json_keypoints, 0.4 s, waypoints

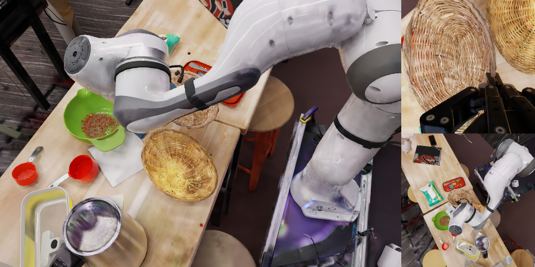R 474 49 142, -22 -37 -90, 46 78 -43, 4. Camera 215 482 848, 17 -49 -86, -95 -33 -1
{"arm": {"points": [501.2, 93.1, 250.7, 469.0, 39.7, 147.5, 479.8, 58.2, 137.3]}}

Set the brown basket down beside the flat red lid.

{"arm": {"points": [511.3, 56.5, 201.4, 483.2, 3.7, 96.9, 492.6, 19.2, 88.5]}}
